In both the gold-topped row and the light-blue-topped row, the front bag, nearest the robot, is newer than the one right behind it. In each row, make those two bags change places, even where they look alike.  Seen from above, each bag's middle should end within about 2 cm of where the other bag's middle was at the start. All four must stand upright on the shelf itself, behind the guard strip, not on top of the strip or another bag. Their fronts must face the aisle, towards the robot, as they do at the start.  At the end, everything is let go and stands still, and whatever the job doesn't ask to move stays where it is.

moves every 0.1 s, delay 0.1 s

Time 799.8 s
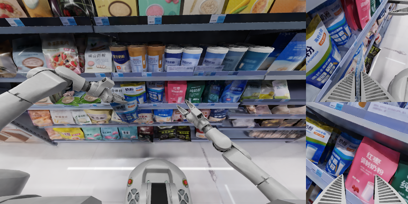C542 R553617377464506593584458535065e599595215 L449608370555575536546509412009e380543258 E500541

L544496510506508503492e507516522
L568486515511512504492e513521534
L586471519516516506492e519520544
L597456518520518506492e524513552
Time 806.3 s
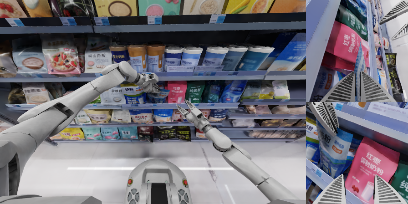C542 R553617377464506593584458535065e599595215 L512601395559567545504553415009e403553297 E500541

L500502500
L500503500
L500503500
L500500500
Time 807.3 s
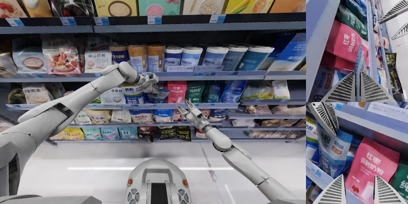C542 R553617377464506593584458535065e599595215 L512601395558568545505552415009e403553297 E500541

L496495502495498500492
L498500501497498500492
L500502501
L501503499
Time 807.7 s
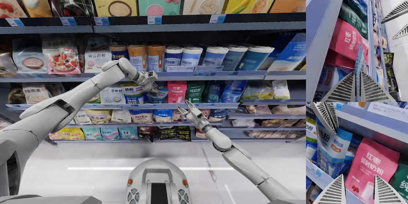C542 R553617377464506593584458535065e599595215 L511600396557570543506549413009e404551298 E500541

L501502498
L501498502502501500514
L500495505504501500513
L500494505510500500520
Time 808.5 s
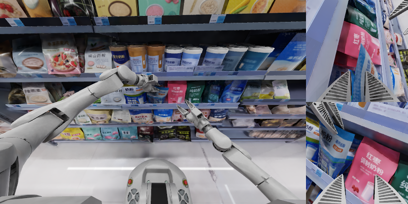C542 R553617377464506593584458535065e599595215 L510597399556558559507568427031e400555292 E500541

L499502496516497498500
L499502496516496496505
L499503496515495496500
L499504497514494495505
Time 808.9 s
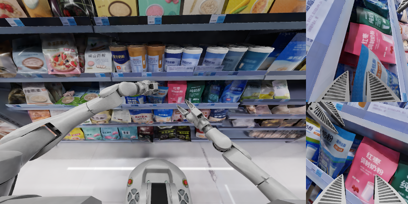C542 R553617377464506593584458535065e599595215 L509594400554539575514584447037e397563284 E500541

L500504497514494494500
L501504497513493493505
L500505499512492493500
L498506501511491492505
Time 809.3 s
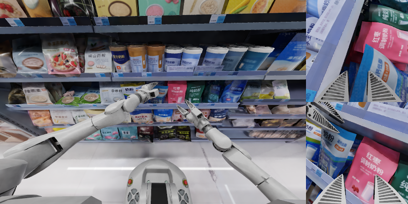C542 R553617377464506593584458535065e599595215 L508593401548516586525591469042e399572277 E500541

L497506502511491491500
L498506502510491490505
L499506503509491489500
L500505503509490489500
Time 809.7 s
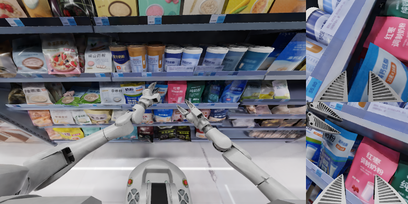C542 R553617377464506593584458535065e599595215 L506592403536495593540591489047e408584274 E500541

L500505503509490489500
L500505505508490489505
L500505506508491489505
L501504509505494492500
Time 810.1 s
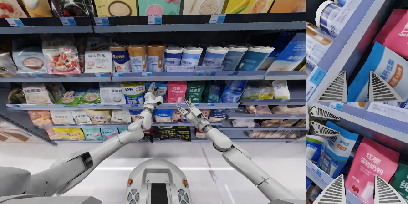C542 R553617377464506593584458535065e599595215 L504593406520478595553584508050e421593274 E500541

L501504512503497495500
L499500513502498496500
L498501514
L498500515
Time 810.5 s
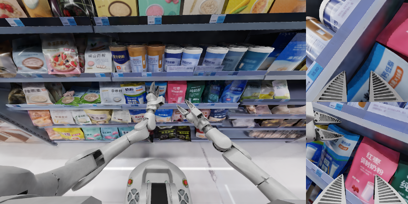C542 R553617377464506593584458535065e599595215 L504594410514472595558580515051e429595276 E500541

L497500515
L497500514
L497501514
L497502515
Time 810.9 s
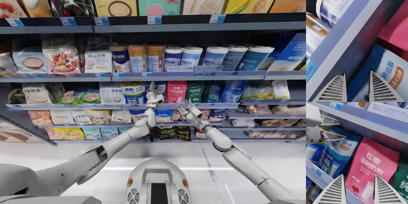C542 R553617377464506593584458535065e599595215 L503594415514472595558580515051e431593280 E500541

L496503516
L497502515
L497502515
L496503515
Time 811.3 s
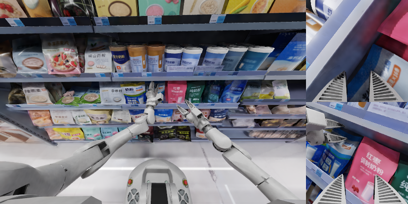C542 R553617377464506593584458535065e599595215 L503595421514472595558580515051e432592283 E500541

L496503515
L496503514
L497502503
L497502492
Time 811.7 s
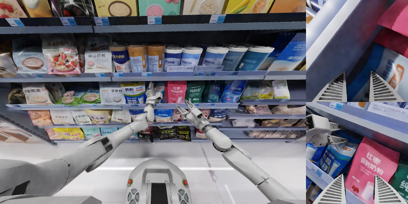C542 R553617377464506593584458535065e599595215 L502596425514472595558580515051e434590286 E500541

L497503485
L496505484
L497505485
L497505490
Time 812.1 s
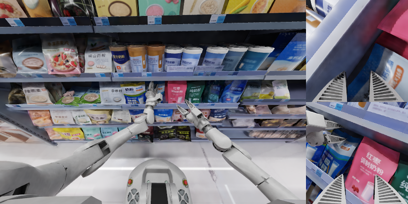C542 R553617377464506593584458535065e599595215 L502596421514471595559579515051e432591283 E500541

L497505489
L497504487
L497504486
L497504487
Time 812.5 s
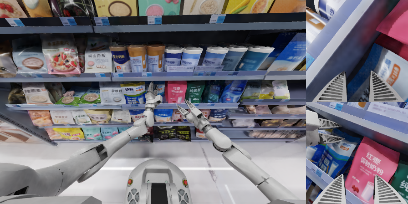C542 R553617377464506593584458535065e599595215 L501597416514472595559579515051e430593280 E500541

L497504488
L498504489
L498503491
L498503492
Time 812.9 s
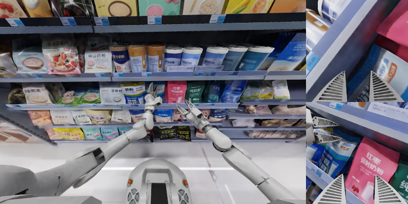C542 R553617377464506593584458535065e599595215 L500598412514472595559579515051e428594277 E500541

L498503492e500505490
L499503492e501505490
L500505492
L500503494
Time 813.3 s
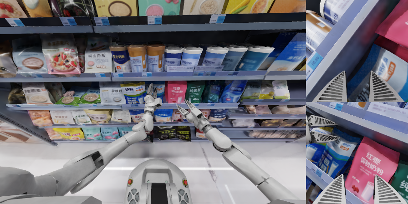C542 R553617377464506593584458535065e599595215 L500598409514472595559579515051e428595274 E500541

L499502495
L498502495
L498502495
L498502496
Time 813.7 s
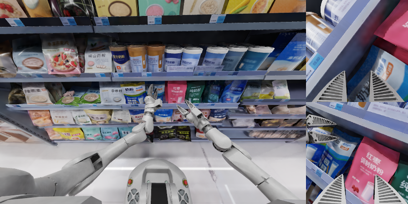C542 R553617377464506593584458535065e599595215 L500598407514472595559579515051e427596273 E500541

L498502496
L498502496
L498502497
L498501497
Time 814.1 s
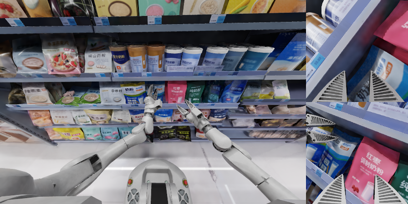C542 R553617377464506593584458535065e599595215 L500599406514472595559579515051e427596272 E500541

L498501497
L498502496
L498502496
L499502497
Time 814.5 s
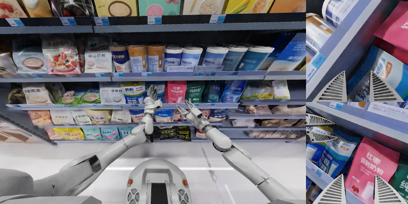C542 R553617377464506593584458535065e599595215 L500599405514472595559579515051e426596271 E500541

L499502497
L499501497
L499501496e502504493
L499502497e502504493
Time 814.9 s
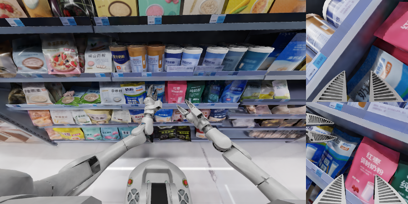C542 R553617377464506593584458535065e599595215 L500599404514472595559579515051e426597270 E500541

L500504498
L501502499
hold
hold
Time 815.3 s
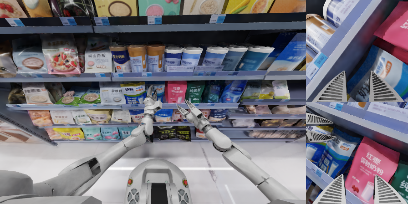C542 R553617377464506593584458535065e599595215 L499599404513472595559579515051e426598268 E500541

L496505500499500499500e499501497
L484514501496499497500e496502490
L467528501493498494500e491504481
L451539498490498491500e487505471
L439548493489498489500e483504463
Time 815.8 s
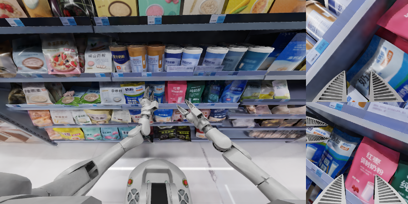C542 R553617377464506593584458535065e599595215 L489605405510477597563577512051e424598263 E500541

L428550486489497488500e481502456
L419549478490497488500e479499452
L413543470491497489500e478495448
L413533463493497490500e479492448
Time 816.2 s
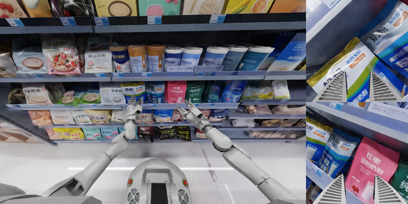C542 R553617377464506593584458535065e599595215 L457621401502488599574567507051e416599247 E500541

L416521458496497491500e480488449
L423509456499497494500e482485454
L431502458500498496500e484484459
L443498463500499497500e487484465
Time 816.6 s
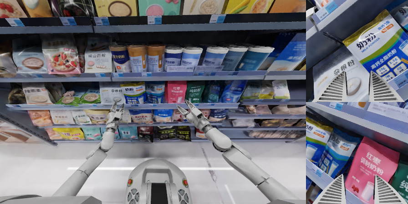C542 R553617377464506593584458535065e599595215 L422625386496491600581559509051e408594229 E500541

L459495471e491487473
L477497481e494491483
L493499491e497496493
L499499497
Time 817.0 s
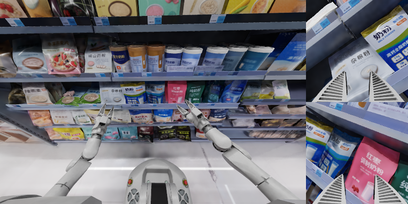C542 R553617377464506593584458535065e599595215 L407624377495492600581557509051e405590219 E500541

L500499500
hold
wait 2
R496502503499501501500e498502503
R485505512498502504500e491508511
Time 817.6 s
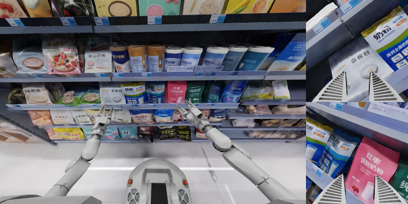C542 R553617377465506593584458535065e598596216 L407624376495492600582557509051e405589219 E500541

R467507523496502508500e482516523
R448506534494502512500e474521536
R427501539493500512500e468522547
R407493538494497511500e464520556
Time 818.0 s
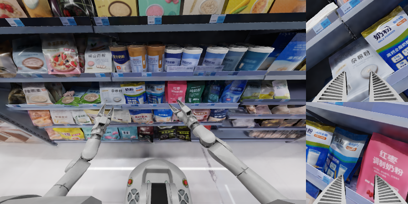C542 R535622385465510593588471537065e591601225 L407624376495492600582557509051e405589219 E500541

R392483532494494508500e463514561
R384475522495491505500e464507563
R388469512498489501500e467501560
R403470503499489498500e472496552
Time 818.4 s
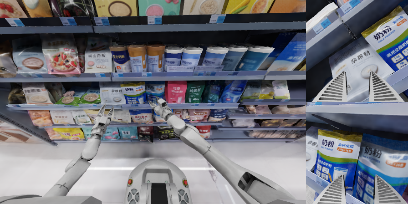C542 R491619393454515587586483548065e578606246 L407624376495491600582557509051e405589219 E500541

R426475498500491497500e478494541
R456482498501495498500e487495526
R483491501e494497512
R496497502
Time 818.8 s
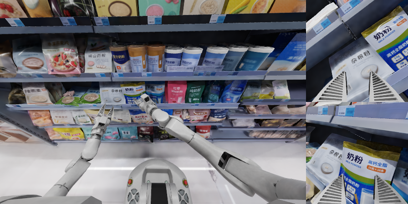C542 R465611392445516582580481557065e571605259 L407624376495491600582557509051e405589219 E500541

hold
hold
R499502500
R500502500
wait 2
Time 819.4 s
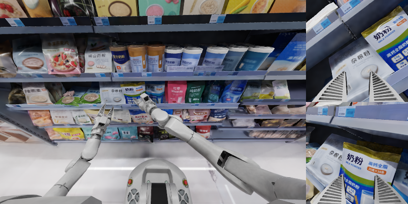C542 R465611392445516582580481557065e570604261 L407624376495491600582557509051e405589219 E500541

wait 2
R496487511501500500508
R492473523502500500508
R490464530503499500511
R491462533503500500508
R492467532503500500508
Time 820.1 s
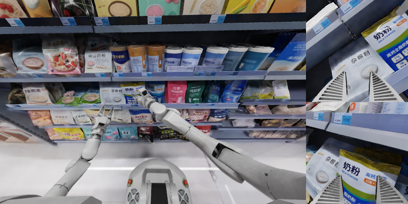C542 R462603401445515582579479557076e566602268 L407624376495491600582557509051e405589219 E500541

R491471530502500500505
R494482525
R495490519
R496495515
